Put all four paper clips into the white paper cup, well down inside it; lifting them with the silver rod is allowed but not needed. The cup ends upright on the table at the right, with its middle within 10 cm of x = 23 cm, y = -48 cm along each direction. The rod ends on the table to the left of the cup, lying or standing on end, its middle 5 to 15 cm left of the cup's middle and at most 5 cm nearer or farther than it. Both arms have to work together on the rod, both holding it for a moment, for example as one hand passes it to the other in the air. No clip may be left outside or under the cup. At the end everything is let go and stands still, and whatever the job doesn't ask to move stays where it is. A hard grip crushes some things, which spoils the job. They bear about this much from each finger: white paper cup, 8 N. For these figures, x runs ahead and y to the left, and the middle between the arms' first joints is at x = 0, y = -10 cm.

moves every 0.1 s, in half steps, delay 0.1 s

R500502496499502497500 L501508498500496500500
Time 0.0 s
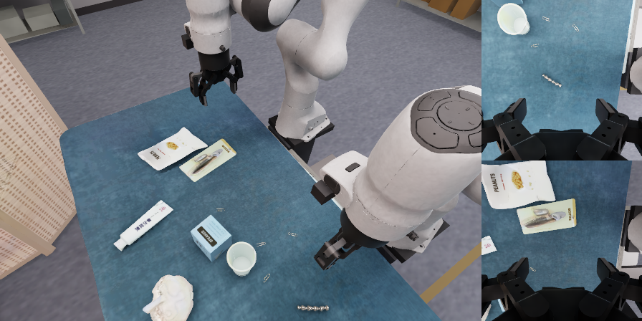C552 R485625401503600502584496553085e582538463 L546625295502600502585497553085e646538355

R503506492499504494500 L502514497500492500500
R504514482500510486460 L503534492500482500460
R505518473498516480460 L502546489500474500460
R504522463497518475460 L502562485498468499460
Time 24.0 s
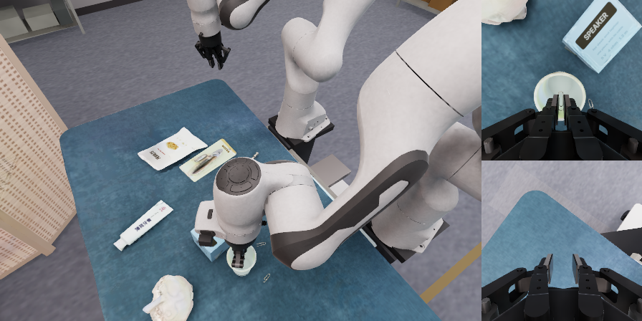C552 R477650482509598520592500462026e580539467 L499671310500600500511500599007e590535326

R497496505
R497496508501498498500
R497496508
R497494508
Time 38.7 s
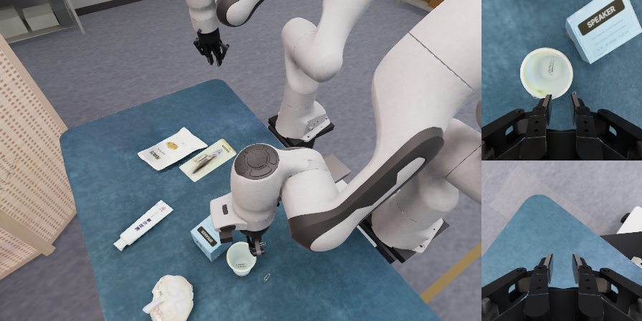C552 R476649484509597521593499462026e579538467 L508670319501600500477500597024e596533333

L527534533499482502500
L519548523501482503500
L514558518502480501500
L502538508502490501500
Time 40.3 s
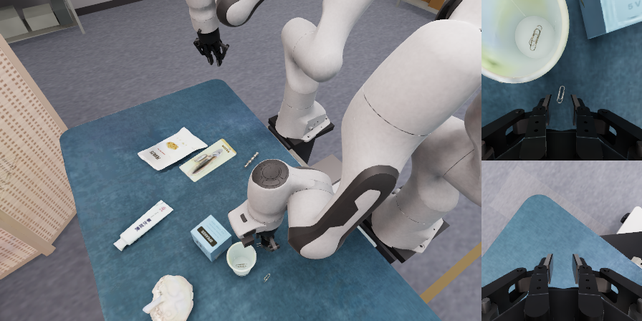C552 R476649484509597521593499462026e579538467 L515692326501600500458500591024e582539326

L497512501
L496508500
L496500500
hold
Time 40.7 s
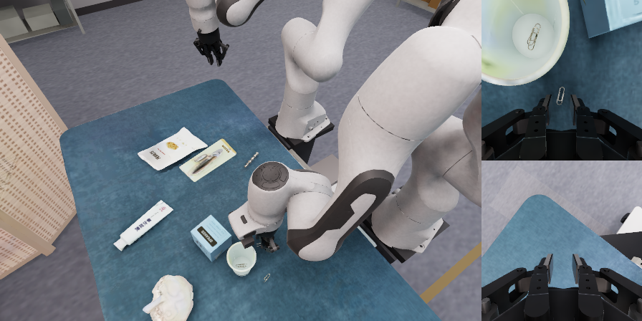C552 R476649484509597521593499462026e579538467 L515693326501600500458500591024e581539325

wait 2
L498508499
L498514499499498502500
L498514499
L498510499
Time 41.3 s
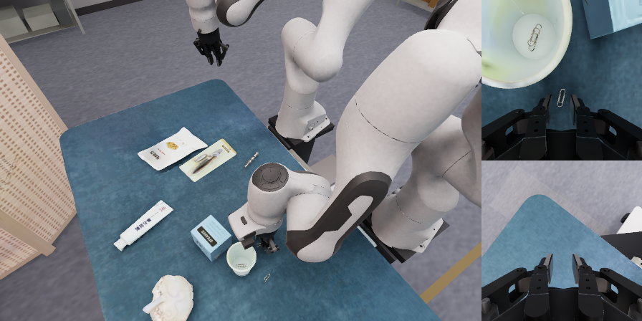C552 R476649484509597521593499462026e579538467 L515695326500600500457500590024e579540325

L498508499
L498508499
L499510502
L497508501
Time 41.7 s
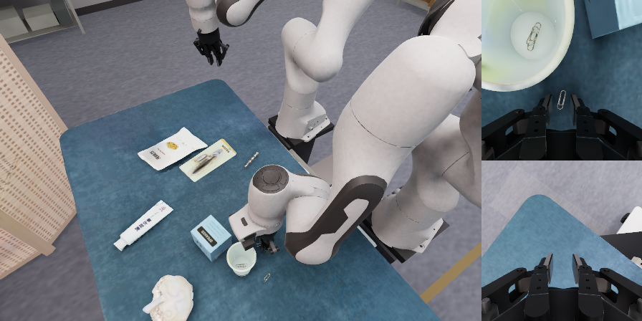C552 R476649484509597521593499462026e579538467 L515696326500600500457500590024e578541325

L497508501
L497508501
L498508499
L500500500
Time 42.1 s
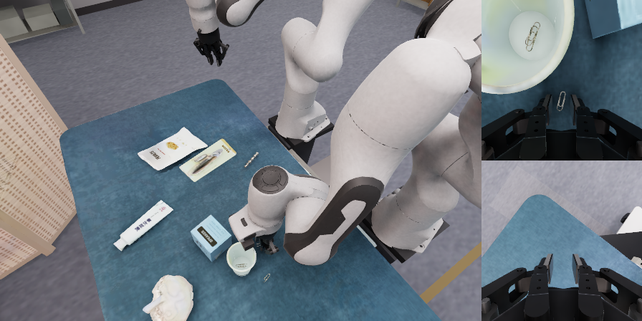C552 R476649484509597521593499462026e579538467 L514697326500600499457501590024e577541325

hold
hold
hold
L500500500500500500476
L498500499500500500476
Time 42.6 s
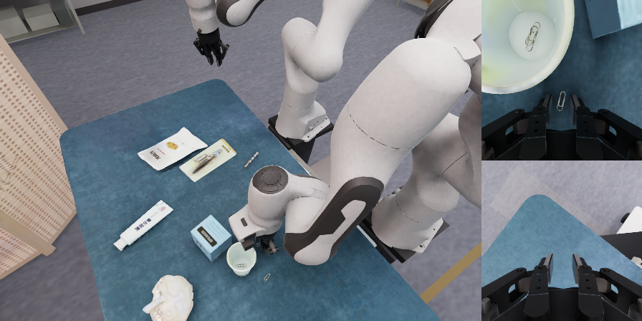C552 R476649484509597521593499462026e579538467 L515697325500600499457501590020e577541325

L499500502500500500480
L498502503500500500490
L499502502500500500493
L498502499500500500493
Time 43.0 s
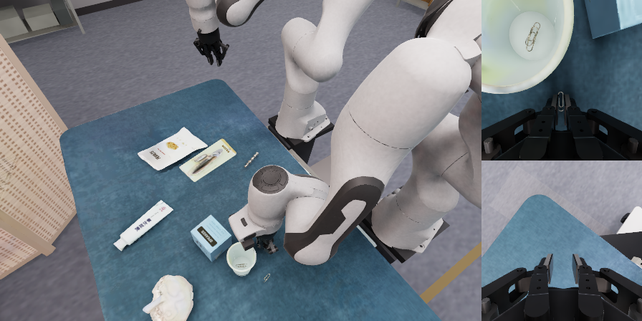C552 R476649484509597521593499462026e579538467 L514697326500600499457500590007e578541325

L498502499500500500493
L500494500
L500488500
L500468500
L504450498
L506434499
L506430499
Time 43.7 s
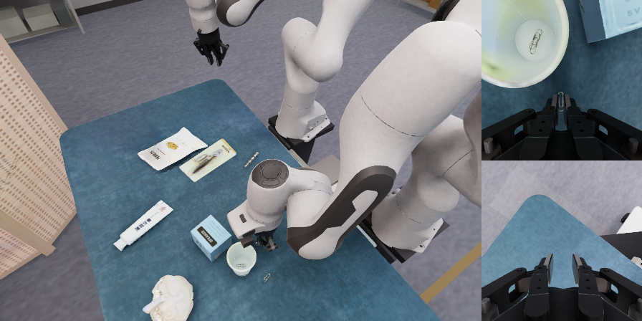C552 R476649484509597521593499462026e579538467 L514688325500600499457500590007e585537328

L501432498501506498493
L498436492501512498493
L491446485501520498493
L483454478500526500493
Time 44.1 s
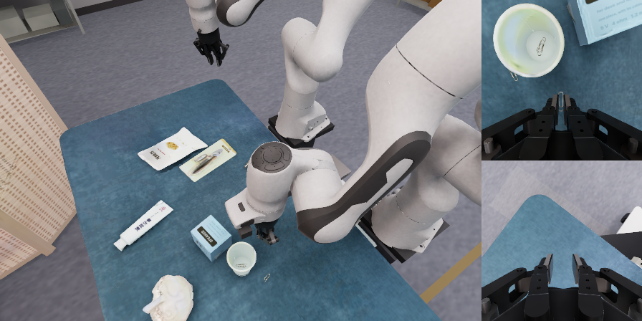C552 R476649484509597521593499462026e579538467 L512675324500600500465500594007e595533333

L475472468500532500493
L472482462501536498493
L470494460501532498493
L471498468499526497493
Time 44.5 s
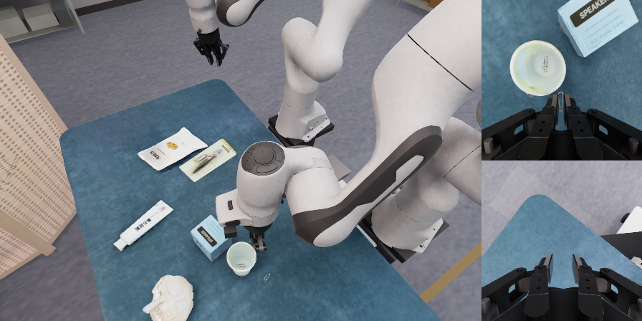C552 R476649484509597521593499462026e579538467 L506671317499600500489500599007e595533333

L478500475498522499493
L489498484500512500493
L491498485500510500493
L491500488501512498493
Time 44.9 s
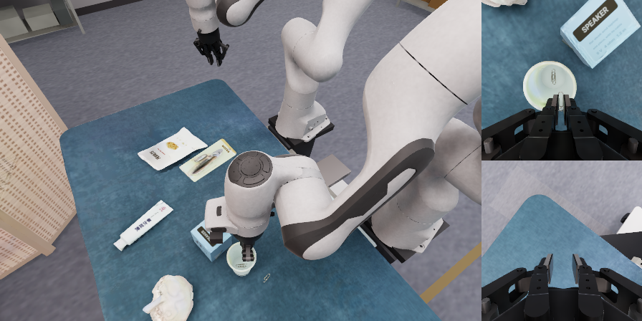C552 R476649484509597521593499462026e579538467 L503671313499600500500500600007e592534330

L489500488501510498493
L491498485498510499493
L492498486498510499493
L495498492
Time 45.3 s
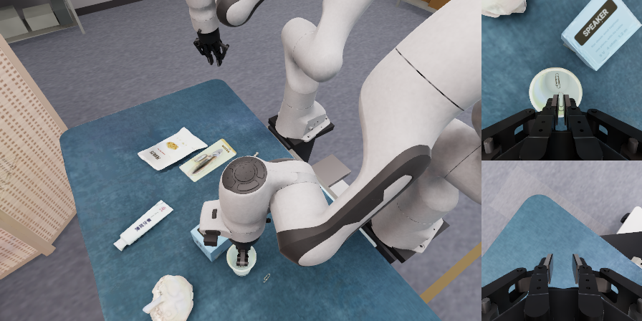C552 R476649484509597521593499462026e579538467 L500671311500600500508500600007e590535328

L496500491501504498493
L495498490500508500493
L495498492
hold
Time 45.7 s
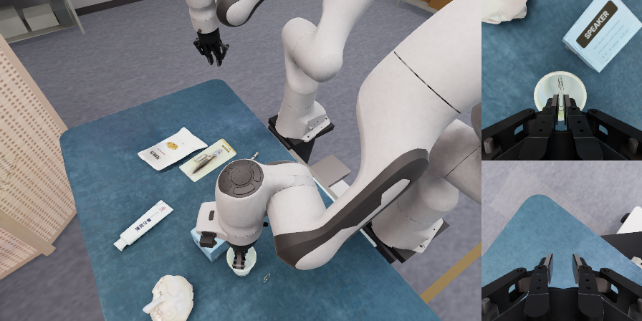C552 R476649484509597521593499462026e579538467 L499671310500600500511500599007e589535327

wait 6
L503508499
L503520499
L501534498
L498542499
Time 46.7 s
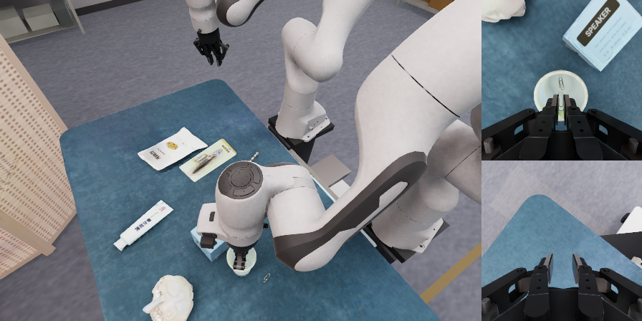C552 R476649484509597521593499462026e579538467 L500673310500600500512500599007e588536327

L498534499
L497522501
L498510499499500502514
L498508499
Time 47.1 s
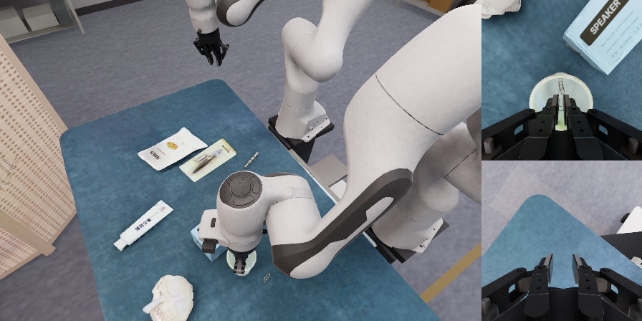C552 R476649484509597521593499462026e579538467 L500679310500600500512500599008e584538324

L500504500
L498502499500500500493
L498490499500500500489
L498480499500500500493
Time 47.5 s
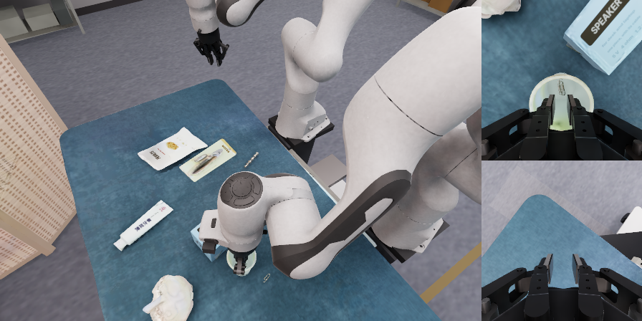C552 R476649484509597521593499462026e579538467 L500679309500600500512500599010e585538324

L502468501
L502462504
L502470504
L501480503
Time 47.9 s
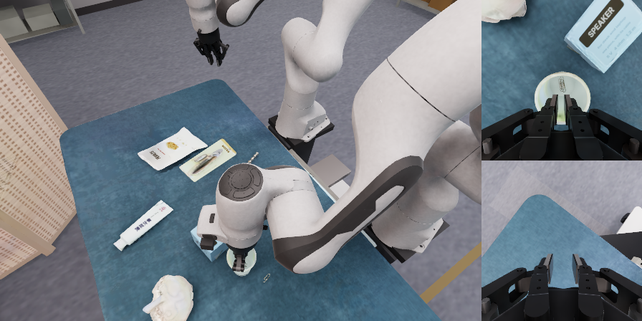C552 R476649484509597521593499462026e579538467 L500673309500600499512501599010e588536326

L502492501501500498540
L500496500501500498540
L500502500502500501540
L499506502502500501540
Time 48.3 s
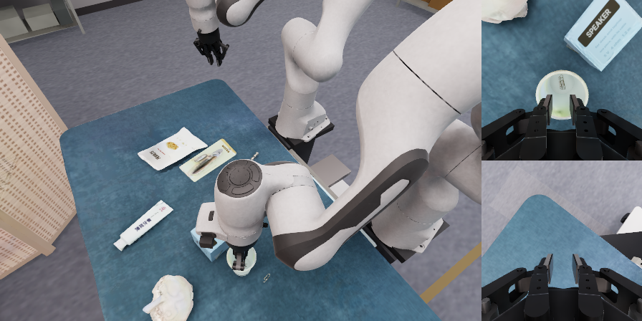C552 R476649484509597521593499462026e579538467 L500671309501600500512500599032e589535327

L501514503502500501540
L499516502500500500540
L497518501500500500534
L498516499500500500525
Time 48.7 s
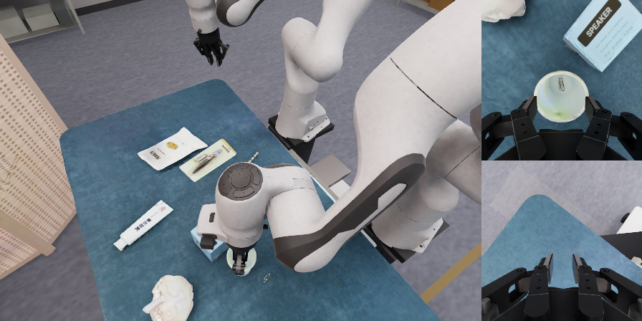C552 R476649484509597521593499462026e579538467 L500674310501600500512500599069e588536326

L498510499500500500516
L498504499499500502507
hold
hold
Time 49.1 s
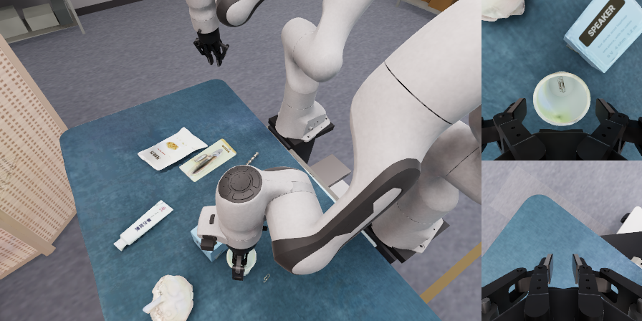C552 R476649484509597521593499462026e579538467 L500675309500600500512500599085e587536326

hold
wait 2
L502508501
L502516501
L500526500
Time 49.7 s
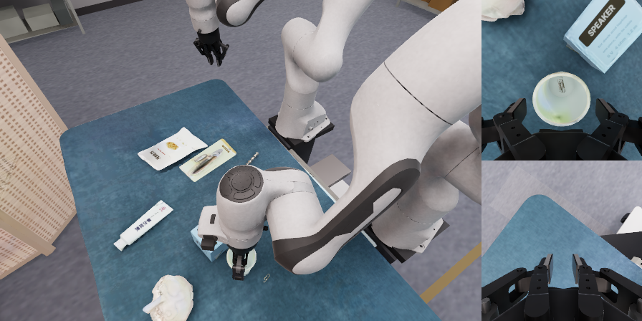C552 R476649484509597521593499462026e579538467 L500676310500600499512500599085e586537325

L498532499
L497526498
L496516500
L497506501500500500489
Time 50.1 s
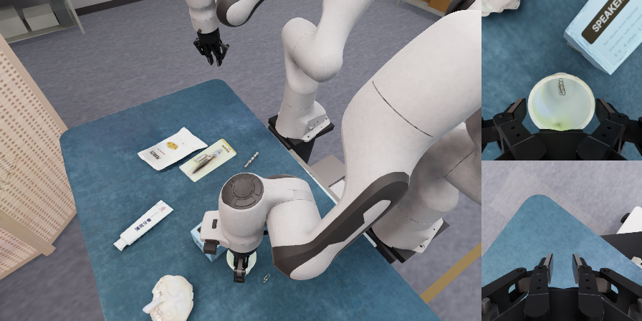C552 R476649484509597521593499462026e579538467 L500681309500600500512500599085e583538324

L497504501501500498489
L498504499501500498485
L498504499500500500493
hold
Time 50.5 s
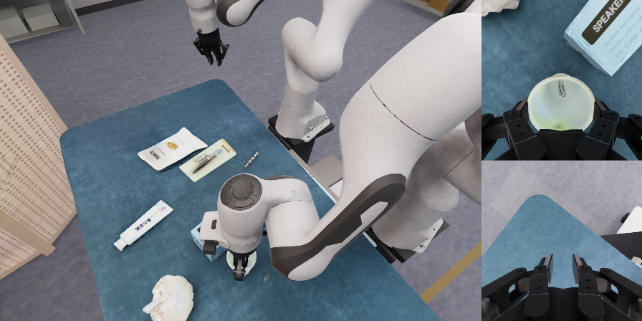C552 R476649484509597521593499462026e579538467 L500681309500600500512500599068e583539323

hold
L500492500
L500484500
L500464500
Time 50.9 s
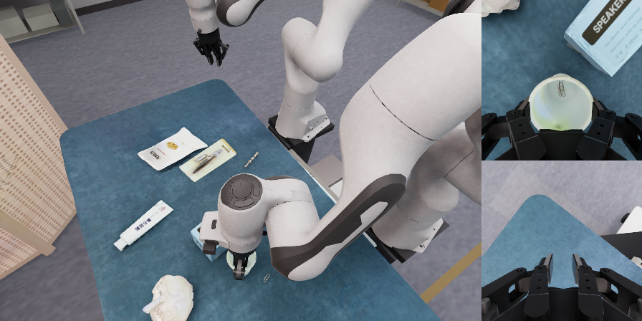C552 R476649484509597521593499462026e579538467 L500680309500600499512501599067e584538324

L501448503
L501464503
L502488501
L502506501
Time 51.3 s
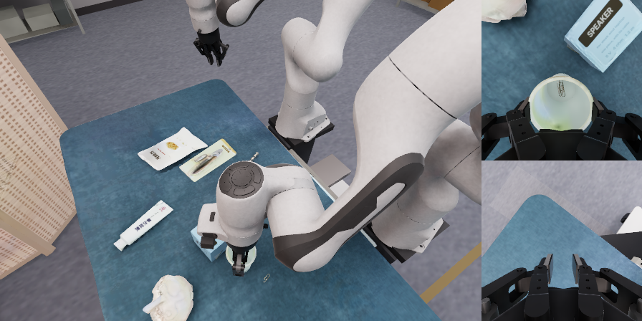C552 R476649484509597521593499462026e579538467 L500674309500600499512501599067e588536327

hold
hold
hold
hold
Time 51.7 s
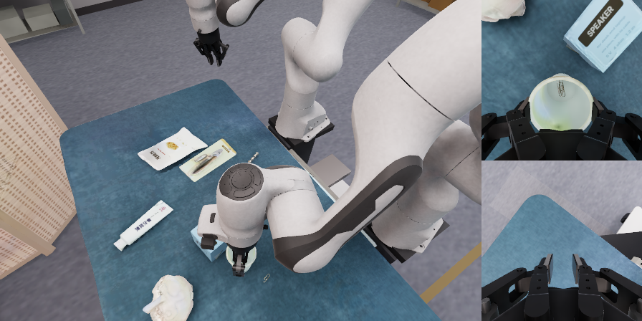C552 R476649484509597521593499462026e579538467 L500674309500600500512500599067e588536327

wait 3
L501496503
L501492506
L509488520500496500500
L518488532
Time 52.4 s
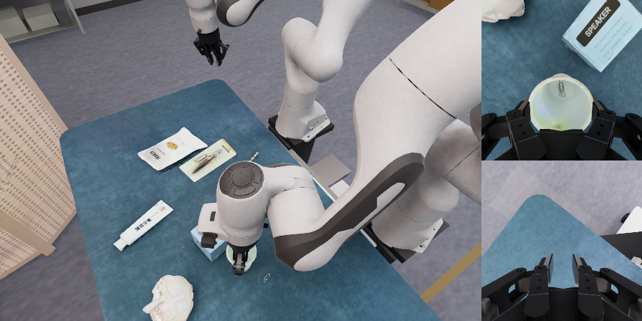C552 R476649484509597521593499462026e579538467 L500673311500600500511500599067e589535328

L525492551500494500500
L528496562500490500500
L527500566500490500500
L524500567500492500500
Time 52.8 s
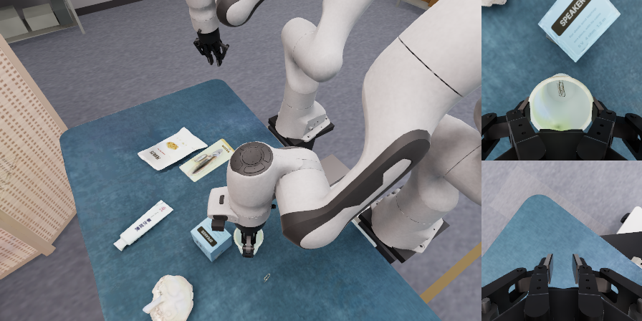C552 R476649484509597521593499462026e579538467 L506671323501600500505500600067e594533333

L523500566502492501500
L520498567501492503500
L520500567499490502500
L519500568499490502500
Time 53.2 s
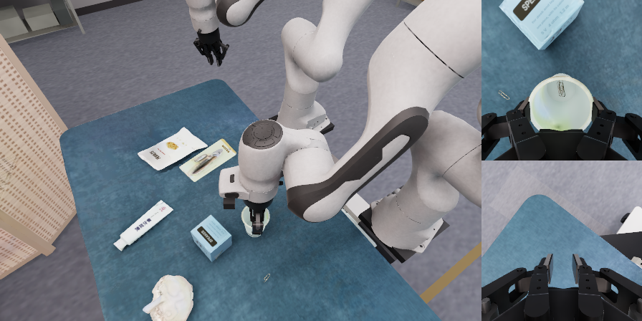C552 R476649484509597521593499462026e579538467 L511671337500600500499500600067e598532338

L513500569500492500500
L513500569500492500500
L511500570500490500500
L511498570500490500500
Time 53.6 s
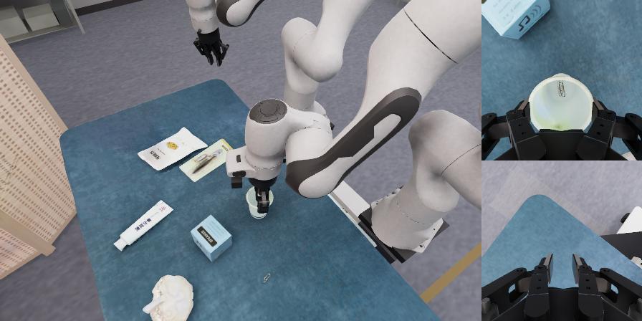C552 R476649484509597521593499462026e579538467 L514671352501600500493500600067e600532341

L507498568500492500500
L506498570500492500500
L501500571500490500500
L499502574500490500500
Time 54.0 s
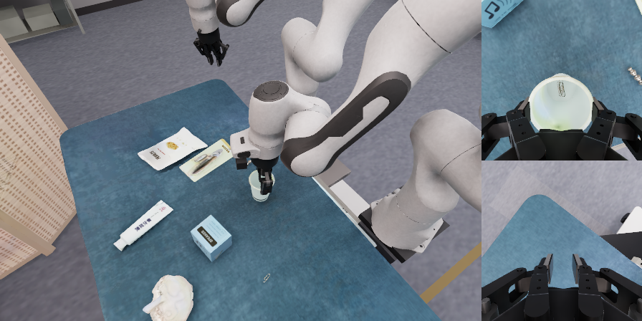C552 R476649484509597521593499462026e579538467 L516671364500600500487500599067e601532344

L495502572500492500500
L493500571500492500500
L492500570500492500500
L489502571498492499500
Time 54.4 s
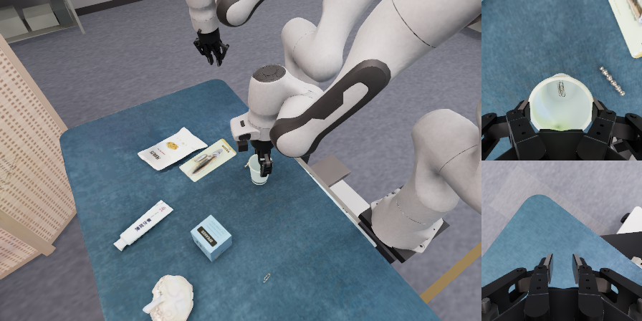C552 R476649484509597521593499462026e579538467 L515671381500600501481499598067e596533345

L487502570498490499500
L485502570500490500500
L483500569500492500500
L481502568500492500500
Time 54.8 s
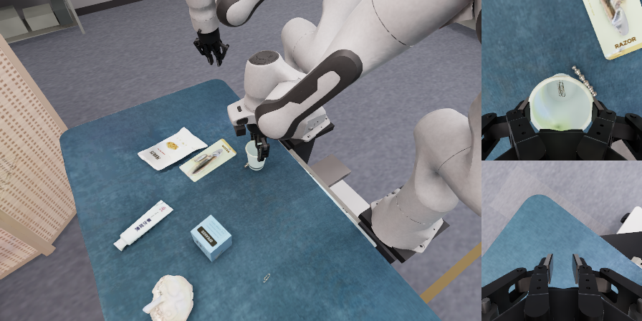C552 R476649484509597521593499462026e579538467 L513671396500600501474499597067e589535345

L476502570498492499500
L477502568497492501500
L475502567497490501500
L473502566499490502500
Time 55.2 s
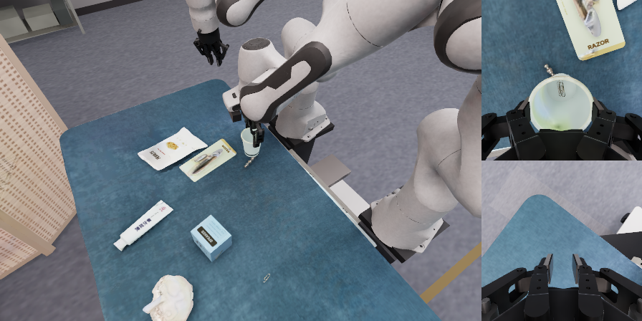C552 R476649484509597521593499462026e579538467 L509671410500600500468500595067e580540347

L469504565500492500500
L468504563500492500500
L480504537
L482510529497496501500
